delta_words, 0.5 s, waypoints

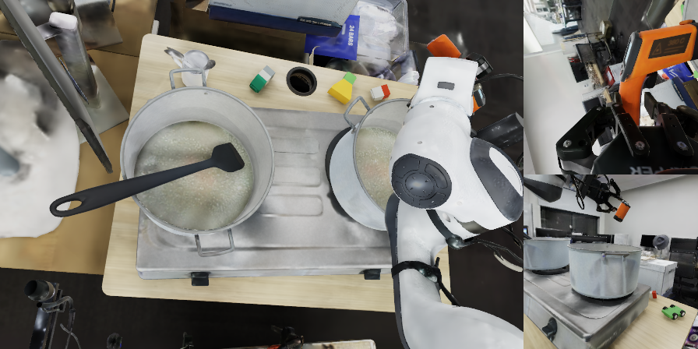R 471 527 358, 55 40 73, -37 90 -21, 38. Camera 983, 23 94 26, 97 -23 0

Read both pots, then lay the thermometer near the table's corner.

R right 23 down 3 away 16 ccw 3 tipright 1 close 38
